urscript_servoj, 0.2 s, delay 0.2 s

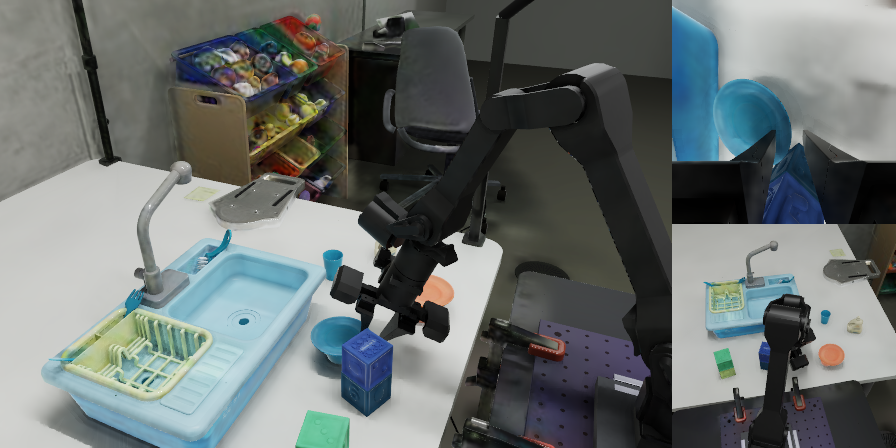R joints -23 125 59 -7 -13 55, 383 -115 58, 36 10 -93, -90 -24 -37, 25. Camera 174 500 637, 35 -79 -50, -92 -40 0
servoj([-0.3937, 2.1899, 1.0378, -0.1145, -0.2274, 0.9513])
rq_move(182)

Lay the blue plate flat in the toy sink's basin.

servoj([-0.3945, 2.1929, 1.0423, -0.1157, -0.2278, 0.9509])
rq_move(198)
